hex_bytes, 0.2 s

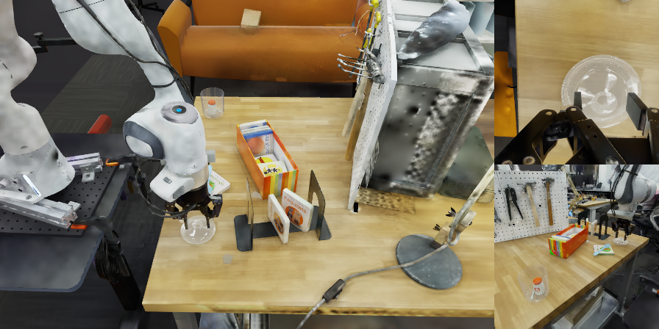R -131 689 538, 0 100 0, 100 0 7, 51. Camera 724, 0 67 74, 100 0 0

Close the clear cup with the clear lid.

7FE7FC7FA800800800DD2
